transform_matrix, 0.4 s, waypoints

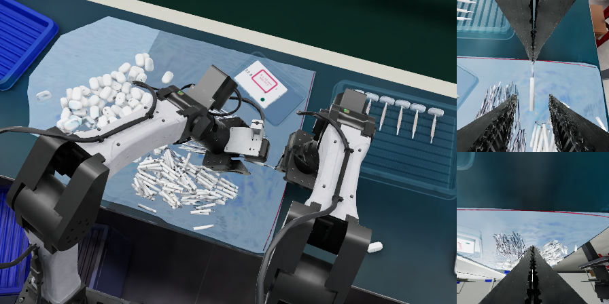R 373 -134 68, -2 42 -91, -100 -4 1, 2. L 369 -63 63, 2 -63 -78, -100 -4 1, 49. Camera 75 -115 890, 34 11 -93, 30 -95 0
right matrix: 0.029 -0.999 -0.023 0.373 -0.907 -0.036 0.419 -0.134 -0.419 0.009 -0.908 0.068; gripper: 0.002
left matrix: 0.040 -0.999 0.016 0.369 -0.778 -0.041 -0.627 -0.063 0.627 0.013 -0.779 0.063; gripper: 0.049

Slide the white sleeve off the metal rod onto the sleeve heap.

right matrix: 0.029 -0.999 -0.022 0.373 -0.907 -0.036 0.419 -0.134 -0.419 0.008 -0.908 0.069; gripper: 0.001
left matrix: 0.032 -0.999 0.017 0.370 -0.773 -0.036 -0.634 -0.066 0.634 0.007 -0.773 0.064; gripper: 0.041
